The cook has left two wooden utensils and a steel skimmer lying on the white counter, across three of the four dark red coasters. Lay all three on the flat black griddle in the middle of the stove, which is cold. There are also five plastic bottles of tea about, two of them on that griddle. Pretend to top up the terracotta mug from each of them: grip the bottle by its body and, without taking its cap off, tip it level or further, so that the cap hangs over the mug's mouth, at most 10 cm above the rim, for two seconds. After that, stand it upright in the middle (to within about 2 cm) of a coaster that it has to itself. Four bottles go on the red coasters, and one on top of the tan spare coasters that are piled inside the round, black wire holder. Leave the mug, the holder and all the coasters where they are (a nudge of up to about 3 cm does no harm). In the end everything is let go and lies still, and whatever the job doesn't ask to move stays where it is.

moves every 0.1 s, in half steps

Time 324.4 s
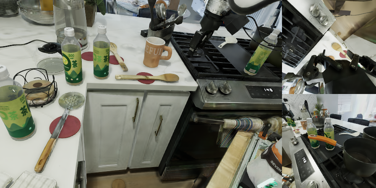C538 R566573420493598516438508422089e654482326

R461502476504492505500
R423502450509484508500
R380504420512474515500
R358506402513470520500
R345508389512468526500
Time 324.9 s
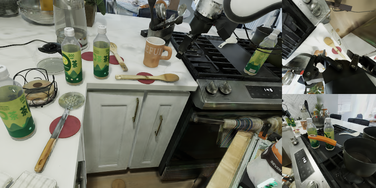C538 R549573409484596521449510415089e653482326

R338508385510468530500
R341508384506468532500
R343506385506470532500
R346506388503470533500
R348506389502472534500
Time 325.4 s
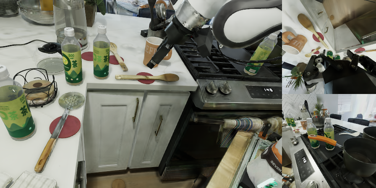C538 R518573387460589520466506406089e648482329

R349506387500472533500
R346504388500472533500
R343502388499472535500
R339500388498472534500
R336502388498474534500
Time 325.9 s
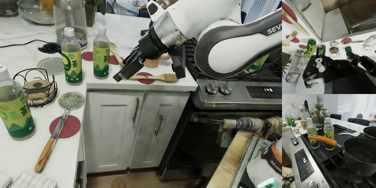C538 R491573363438578511482500402089e634482334

R335502387499476535500
R334502385501478536500
R335502383503478537500
R346502392504482535500
R358502402503484533500
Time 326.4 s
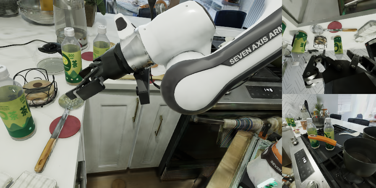C538 R465573340421562502496498400089e613488337

R384500425505488526500
R405498445505492522500
R438496475505496515500
R464492497505498508500
R481490507
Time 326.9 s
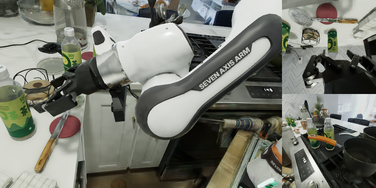C538 R453574331416554498501498400089e600494337

R489488510
R492490505
R495492504
R495494504
R495494504
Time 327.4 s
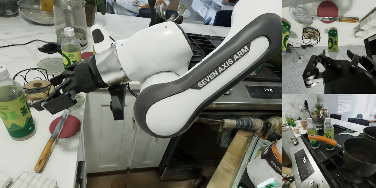C538 R452573331415553498501499400089e600495338

R495494504
R496496502
hold
hold
hold
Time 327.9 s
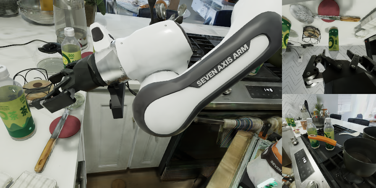C538 R452572332415553499501500400089e600495337

hold
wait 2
R462522497
R424544497
R394562495
R376574495
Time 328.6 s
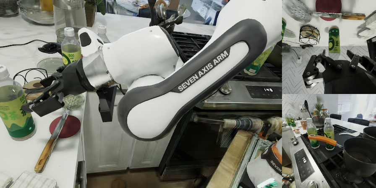C538 R444577332415553499501500400089e593500336

R391564498
R408550499
R432530500
R451516500
R468506501
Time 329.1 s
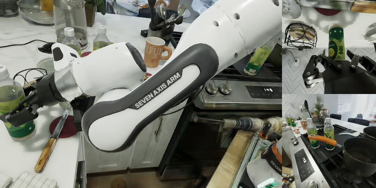C538 R430586331415552499501500400089e582511335

R481500500
R490500501
R496500502
R498502503498500496460
R498502503498500496460
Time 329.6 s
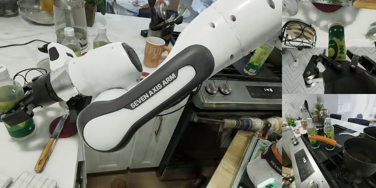C538 R429586331415552499501500400081e581512335

R498502503499500497460
R501500503498500499460
R502500501500500500460
R502502501500500500460
R502502501500500500460
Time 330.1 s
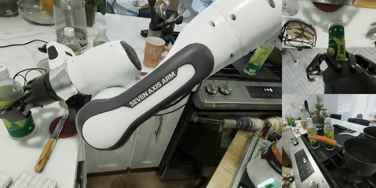C538 R428586331415553499501500400063e581512335

R502502501500500500460
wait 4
R504470500
R509440501
R509408501
R510382499
R510386495
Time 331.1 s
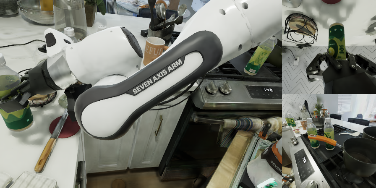C538 R428577332415553499501501400062e583509334

R513402491
R511438493
R510468495
R509486496
R508490495
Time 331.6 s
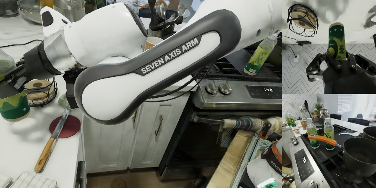C538 R428569332415553499502501400062e587505333

R508490495
R508488495
R508488495
R508488495
R508488495
R508490498
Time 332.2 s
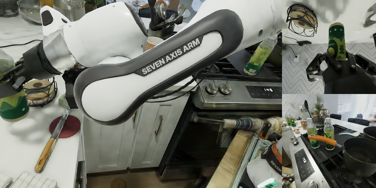C538 R429568331415552499501500400062e587505332

R507494500
R506500501
R506504501
R503504499
hold
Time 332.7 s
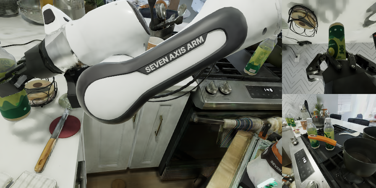C538 R430567331415553499501500400062e588504332

hold
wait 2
R526476526497504501490
R553452554497508501490
R587430587496510500490
R610416607494512501490
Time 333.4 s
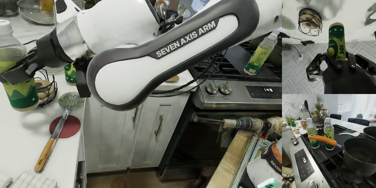C538 R435561339415552501497497400062e594499334

R632418625494516499490
R644426635497518498490
R647450639497522493490
R643470641495524492490
R636488641487528490490
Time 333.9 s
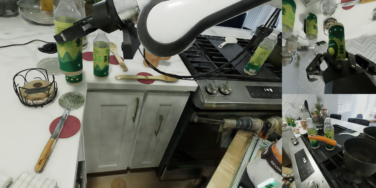C538 R459550368417554512480490403062e615487340

R630498640482530491490
R622500637469534493490
R618498635459538493490
R613496629443542497490
R609492624432546500490
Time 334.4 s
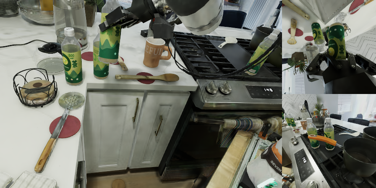C538 R482552395424563516455467417062e628483339

R597494613421548505490
R585496605415550511490
R572502597411548515490
R560508592408548518490
R549512592407548520490
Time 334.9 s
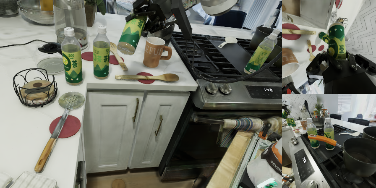C538 R500554414423563503440427467062e635482340

R541512594406548522490
R531514597408550523490
R525520603410552524490
R517524600418550522490
R512524597425546522490
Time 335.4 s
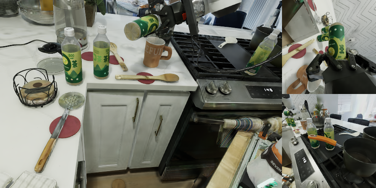C538 R511557428413549495453418533062e635483345

R506520581442536518490
R502516569455528515490
R493508550474516507490
R485502535489508503490
R483500527
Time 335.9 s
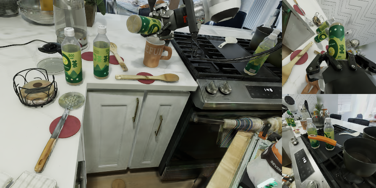C538 R513560434409541497464425556062e633483348

R483498527
R483500527
R484500525
R484500525
R485502524
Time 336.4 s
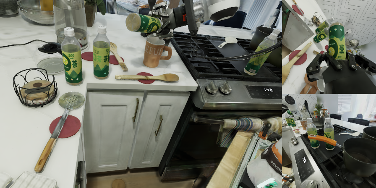C538 R512559435409541497465425557062e632484349

R488504519
R494506513
R499504506
hold
R502496497
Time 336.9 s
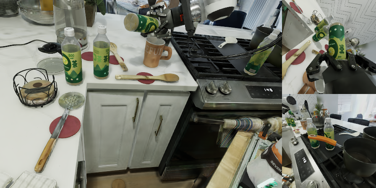C538 R511560438409541497465426557062e630484351

R502496497
R502496497
R502496497
R504496498
R504496498
R504496498
R504496498
R504498498
R504500498
R502502497
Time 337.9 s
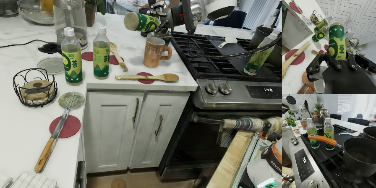C538 R511560438409541497465425557062e630484350

R502502497
R502504497
R502504497
R502504497
R502502497
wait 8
R484486476513488491490
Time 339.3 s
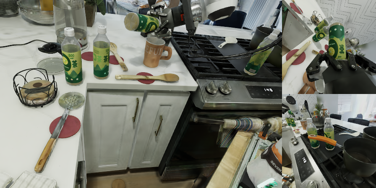C538 R511560437409541497464426556062e631484350

R469470452523476482490
R451452427539466472490
R437438416545460469490
R424432406553456467490
R417434403559452466490
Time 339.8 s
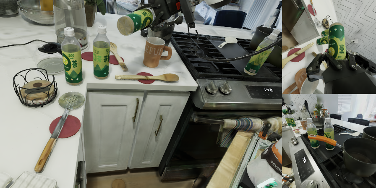C538 R502551421420559489441423525062e633483345

R409448408563456466490
R402460415567458469490
R397476424567464471490
R392486431565466475490
R385498438564470476490
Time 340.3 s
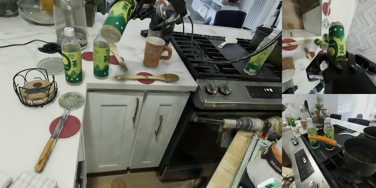C538 R486542401435576500426437476062e630483341

R381506442562470480490
R378512445563470483490
R376514446562470487490
R375518448563472490490
R372522448562472491490
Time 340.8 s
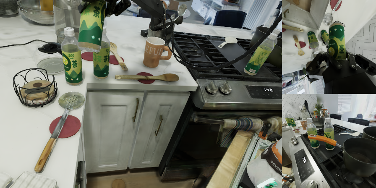C538 R467541385440577521430462440062e620486342

R369528453560476495490
R363534459558478498490
R350544468557480503490
R339552475558482505490
R333566485553486510490
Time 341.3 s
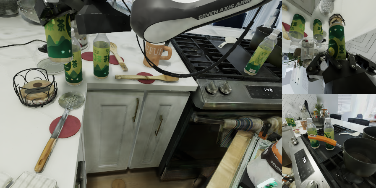C538 R446546372435565538440487421062e604493343

R329574490549488512490
R355582499539490513490
R380586507531494510490
R426596517520498506490
R460602522511500502490
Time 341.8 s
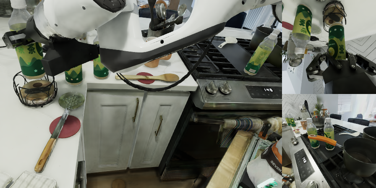C538 R428561369429555545445497417062e587506341

R478590524509500501490
R486574522507500500490
R488556519509500501490
R489544514507500500490
R489532514508500498490
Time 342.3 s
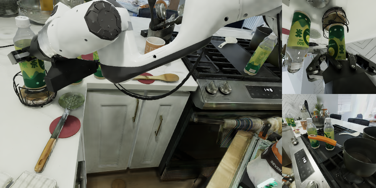C538 R427572370429555544445496417062e583510341

R492524514508500498490
R490518515510500499490
R490516515510500499490
R490518515510500499490
R490518515508500498490
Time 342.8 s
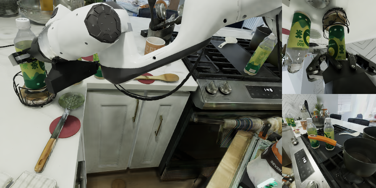C538 R427573370429554545445497417062e583510341

R490516513508500498490
R490510508
R491504504
R494498501
R497496501
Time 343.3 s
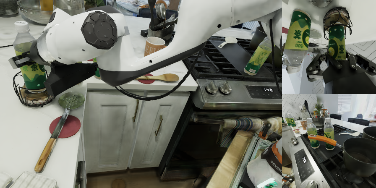C538 R425575371429553546445500416062e581512340

R501496503
R503498502
R503500502
R503502502
R503502502
R504502500
R504502500
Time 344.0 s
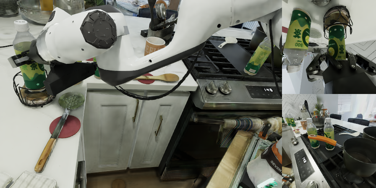C538 R425575371429553547445500417062e581512340

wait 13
R503502499
R506508499
R506508499
R504504498
R503500499499500502527
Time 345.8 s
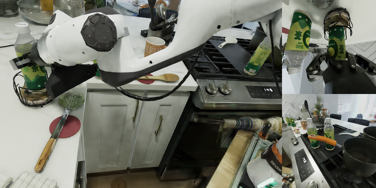C538 R426576371429553547445500417062e581512340

R503500499499500502527
R503500499499500502527
R503500499500500500520
R503502499498500499511
hold
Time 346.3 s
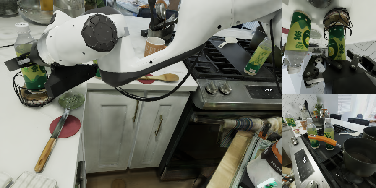C538 R426576371429553547445500417089e581512340

hold
hold
hold
hold
hold
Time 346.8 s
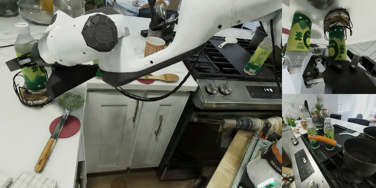C538 R426576371430553547444500417089e581512340

hold
hold
R525480483
R549462467
R572446456
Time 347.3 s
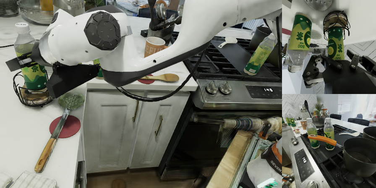C538 R428574369429554546445499417089e584509339

R588438454
R612450483499508497500
R631466513497516493500
R658482549493528489500
R679490572491534487500
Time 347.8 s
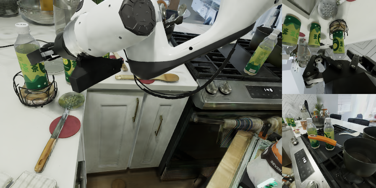C538 R447566368434557549440499420089e599495338

R693496583489538488500
R700498584489540488500
R699498582489540491500
R694496579491542492500
R690494576492542495500
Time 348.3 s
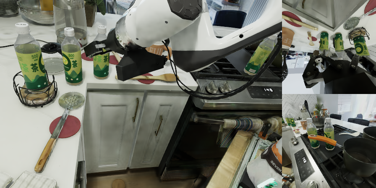C538 R482567385453565559422500438089e622485339

R686492576495542497500
R683490577497542498500
R680488577498542499500
R679486576502544501500
R678484578503546502500
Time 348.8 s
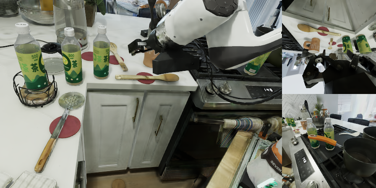C538 R517569400473569567408501461089e643482340

R676482577504546500500
R675480579506546501500
R673478578508548503500
R673478578510548504500
R673476578510548504500
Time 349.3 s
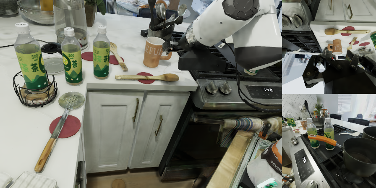C538 R551571414496569573401504490089e661483336

R672474579511550505500
R672472579514550504500
R673470578517552503500
R673468578518552502500
R675466579521552501500
